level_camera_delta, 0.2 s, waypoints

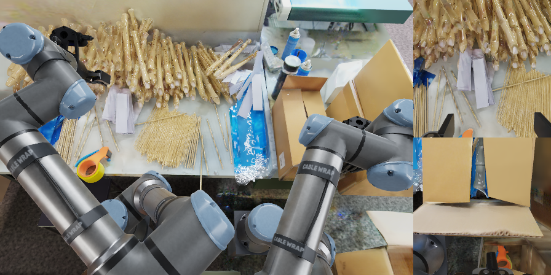R 429 717 287, 0 100 -3, 100 0 -4, 0. L -350 584 531, -2 88 48, 100 3 -2, 87. Camera 1016, 2 87 50, 100 -2 0

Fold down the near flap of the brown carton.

R502515546500500500500 L500500500500500500501
